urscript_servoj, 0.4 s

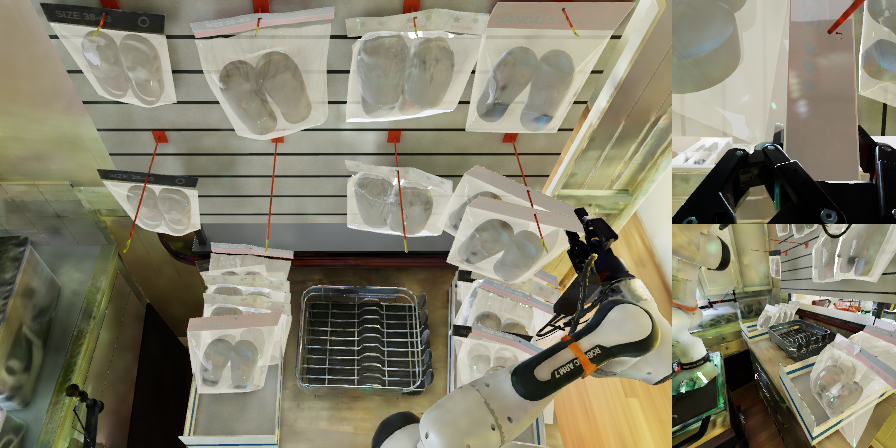R joints -29 28 -38 -64 108 103 2, 636 -486 653, 96 26 2, -1 -1 100, 55. Camera -16 2 1504, 59 2 -80, 3 -100 0
servoj([-0.5055, 0.4870, -0.6590, -1.1140, 1.8786, 1.8001, 0.0429])
rq_move(90)

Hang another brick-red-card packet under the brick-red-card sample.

servoj([-0.4922, 0.4875, -0.6629, -1.1147, 1.8649, 1.8124, 0.0447])
rq_move(212)
